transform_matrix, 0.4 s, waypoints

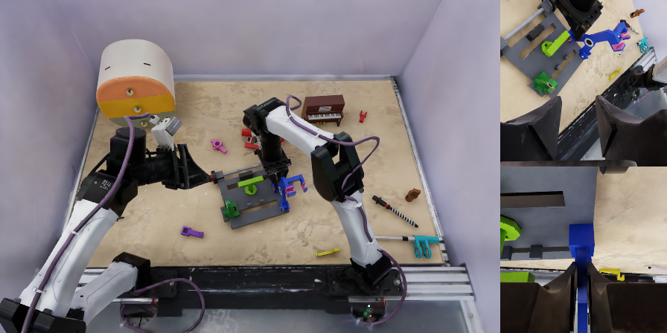R 281 -78 64, -25 -11 -96, 30 -95 3, 10. L 211 127 252, 47 -73 -50, -40 -67 62, 38. Camera -162 13 966, 49 -1 -87, -1 -100 0
right matrix: 0.922 0.296 -0.249 0.281 0.278 -0.955 -0.106 -0.078 -0.269 0.029 -0.963 0.064; gripper: 0.010
left matrix: 0.788 -0.403 0.466 0.211 0.088 -0.675 -0.733 0.127 0.610 0.618 -0.496 0.252; gripper: 0.038

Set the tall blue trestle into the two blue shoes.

right matrix: 0.862 0.289 -0.416 0.283 0.263 -0.957 -0.119 -0.079 -0.432 -0.007 -0.902 0.054; gripper: 0.000
left matrix: 0.787 -0.402 0.467 0.212 0.090 -0.674 -0.733 0.127 0.610 0.619 -0.495 0.252
